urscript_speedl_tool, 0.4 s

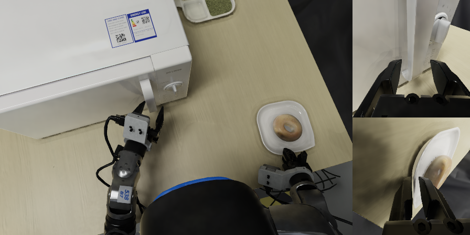R 296 693 78, 4 71 70, -12 -69 71, 11. L -58 599 177, 29 26 92, 95 -1 -30, 43. Camera 708, 0 97 25, 100 0 0

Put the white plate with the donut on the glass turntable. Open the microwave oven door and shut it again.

speedl(in_tool([-0.001, -0.002, -0.001, 0.01, 0.00, 0.00]), a=5) # right
rq_move(255) # right
speedl(in_tool([0.001, 0.000, -0.001, 0.01, 0.00, 0.02]), a=5) # left
rq_move(255) # left
